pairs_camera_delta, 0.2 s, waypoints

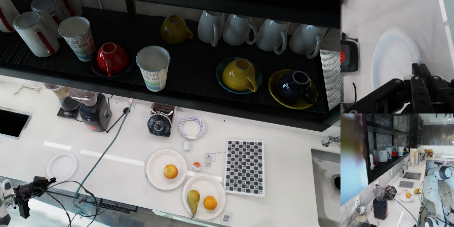R -608 347 1132, 67 -23 71, -21 85 48, 6. Camera 1199, -1 -47 -88

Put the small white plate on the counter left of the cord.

position x=-2 y=+3 z=+7 rotation rx=+0.2 ry=-0.1 rz=+0.2 grip=-6
